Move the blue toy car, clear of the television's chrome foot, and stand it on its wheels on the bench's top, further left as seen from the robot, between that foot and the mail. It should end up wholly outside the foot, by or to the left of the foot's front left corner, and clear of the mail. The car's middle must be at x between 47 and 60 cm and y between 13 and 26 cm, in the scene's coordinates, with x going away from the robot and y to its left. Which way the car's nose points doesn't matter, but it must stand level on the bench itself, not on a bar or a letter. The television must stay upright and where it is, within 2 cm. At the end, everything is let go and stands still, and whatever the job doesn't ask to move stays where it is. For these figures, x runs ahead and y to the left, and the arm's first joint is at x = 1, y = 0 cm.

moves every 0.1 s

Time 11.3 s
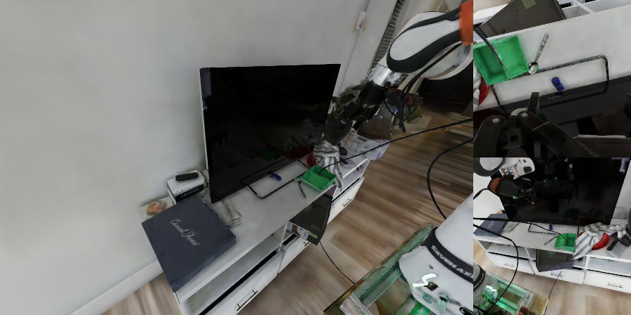C531 R605564406480597515410488457087e648466286

R495511509501498500463
R490522518503496501463
R486533526503493501466
R488529521502494501476
R488531524502493501486
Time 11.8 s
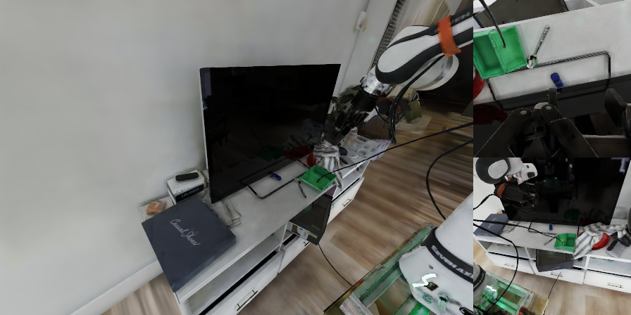C531 R603570410479596518412489454053e647464292

R486532527503493501500
R484534531503492502500
R487528526502493501500
R488529529502493500500
R486530533503492500500
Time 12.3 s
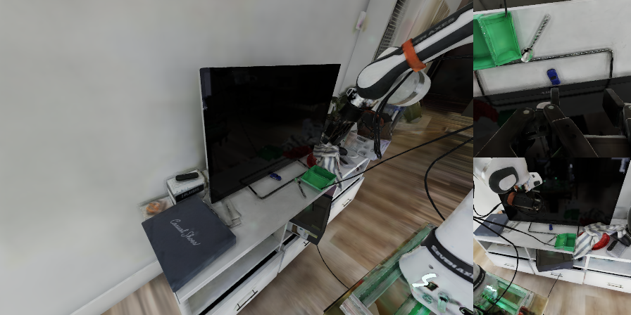C531 R598582418476595519416489447049e642462308

R484533536504491501500
R488528531503493500500
R489531532504493499500
R488532534504493499500
R485536536505492500500
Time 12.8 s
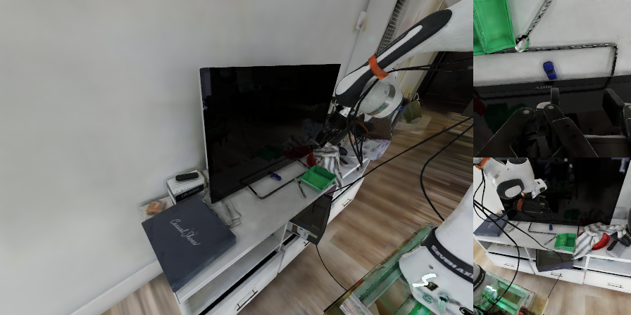C531 R593593425471593521421489440049e632463323

R489529532504493499500
R489532533505493498500
R488534535505492498500
R486537537506492499500
R488531532505493498500
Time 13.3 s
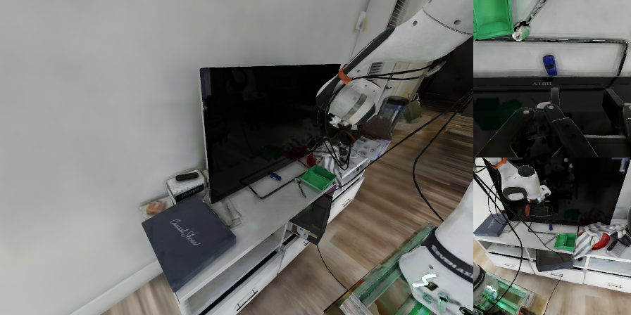C531 R588604434469592523426491434049e618467336

R487534532504493499500
R487536533505492499500
R485539535505492500500
R488532530504493500500
R487535530504493501500
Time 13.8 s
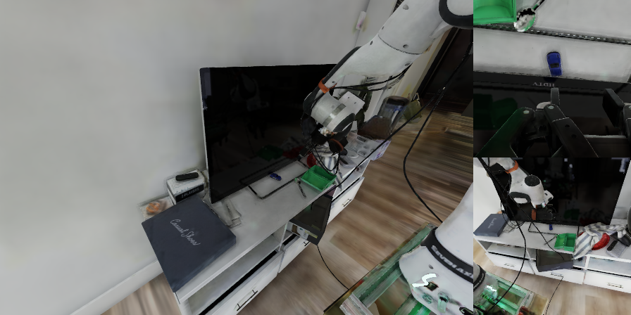C531 R584616441468592524431495428049e608475347

R485537530504493502500
R483541532505492503500
R486533528504493502500
R486536528504493502500
R484538528505492502500
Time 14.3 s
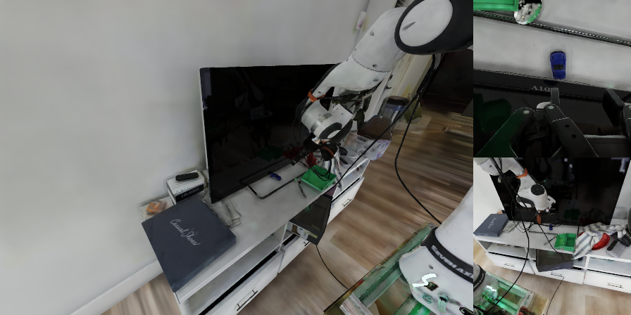C531 R580628448466591525436497423049e602485357

R482539528505492503500
R485534525505493503500
R487531523504495502500
R489527520503497502500
R489523518503498502500
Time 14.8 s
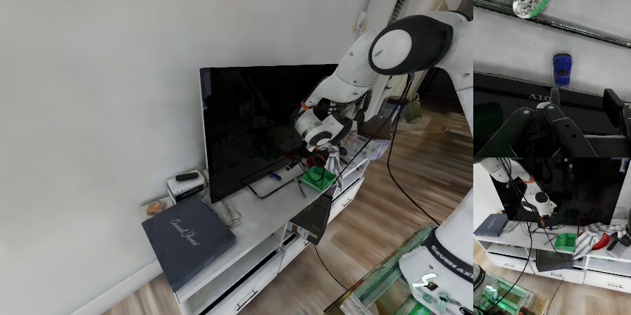C531 R577640452464590525441499419049e598494365

R490520516502498502500
R491516515502498502500
R492513514502498502500
R492511513502498502500
R493511512502499502500
